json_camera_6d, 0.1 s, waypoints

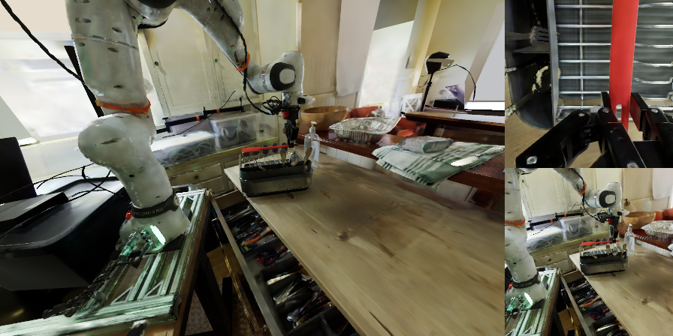R 174 -109 739, 7 90 43, -7 -42 90, 21. Camera 451, -11 -90 -43
{"arm": {"position": [0.174, -0.109, 0.739], "rotation": [-0.995, 0.096, -0.033, -0.071, -0.425, 0.902], "gripper": 0.021}}

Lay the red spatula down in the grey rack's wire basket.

{"arm": {"position": [0.181, -0.075, 0.761], "rotation": [-0.993, 0.119, -0.002, -0.053, -0.429, 0.902], "gripper": 0.000}}
